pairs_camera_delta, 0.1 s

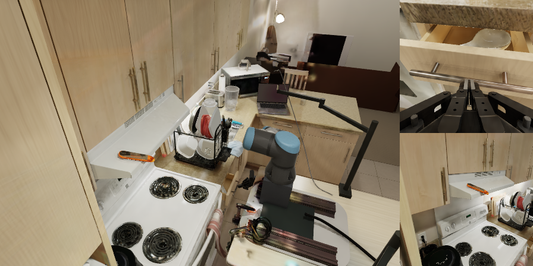R 326 430 2081, -80 39 46, 22 -54 82, 1. Camera 1392, 0 -83 -55

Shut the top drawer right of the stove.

position x=-62 y=-13 z=+19 rotation rx=+0.0 ry=-0.2 rz=-0.1 grip=-1
